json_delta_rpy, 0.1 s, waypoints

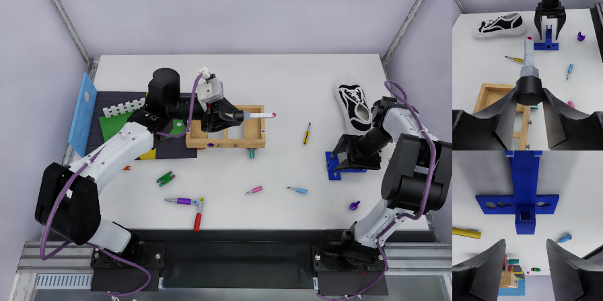R 278 -308 62, 0 22 -98, -100 1 0, 51. L 301 7 265, 10 -98 -14, -99 -9 -9, 31. Camera -181 12 955, 48 2 -88, 1 -100 -2

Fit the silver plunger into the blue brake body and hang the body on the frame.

{"right": {"position": {"x": 0.0, "y": -2.0, "z": -0.1}, "rotation": {"roll": -0.2, "pitch": 0.0, "yaw": 0.0}, "grip": 0.60}, "left": {"position": {"x": -0.4, "y": 3.2, "z": 1.2}, "rotation": {"roll": -4.5, "pitch": 15.8, "yaw": -4.2}, "grip": 0.21}}
